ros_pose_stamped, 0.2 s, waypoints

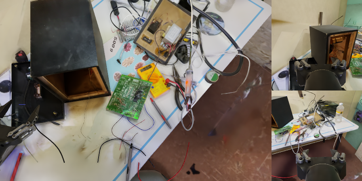R 309 -436 185, 73 35 -58, 43 -90 0, 79. L 419 325 185, 91 -24 -32, -25 -97 3, 84. Camera 252 8 754, 33 -1 -94, -4 -100 0
right_pose: {position: {x: 0.3087, y: -0.4357, z: 0.1849}, orientation: {x: -0.868, y: -0.195, z: -0.445, w: 0.100}}
right_gripper: {position: 0.0792}
left_pose: {position: {x: 0.4190, y: 0.3247, z: 0.1847}, orientation: {x: 0.808, y: -0.093, z: 0.576, w: 0.084}}
left_gripper: {position: 0.0838}

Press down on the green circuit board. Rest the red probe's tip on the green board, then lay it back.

right_pose: {position: {x: 0.3164, y: -0.4241, z: 0.1813}, orientation: {x: -0.866, y: -0.221, z: -0.435, w: 0.106}}
right_gripper: {position: 0.0795}
left_pose: {position: {x: 0.4170, y: 0.3149, z: 0.1793}, orientation: {x: 0.822, y: -0.099, z: 0.554, w: 0.082}}
left_gripper: {position: 0.0833}
